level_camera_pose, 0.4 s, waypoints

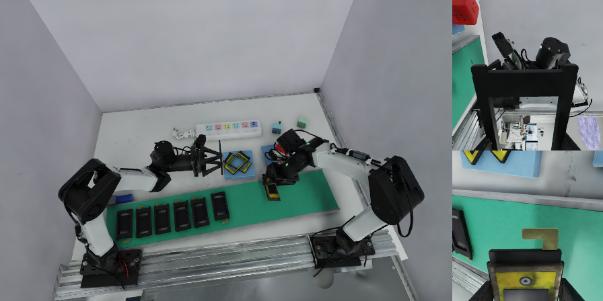R 147 862 416, -47 88 -7, 87 48 15, 55. L -46 754 450, 100 2 8, 2 -100 2, 56. Camera 967, -2 84 55, 100 3 0
R537715354453588493587548515055 L489688362600502508502400502056

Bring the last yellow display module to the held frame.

R524702361418557495557582509040 L489689362600502508502400503041
